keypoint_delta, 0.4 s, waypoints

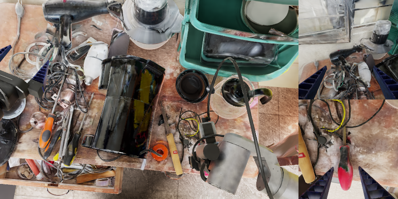R 178 924 49, -2 99 14, 99 0 15, 57. L -302 666 285, 35 30 89, 93 4 -38, 103. Camera 951, 0 97 25, 100 0 0

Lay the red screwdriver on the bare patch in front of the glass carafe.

R500507500537500504462500493
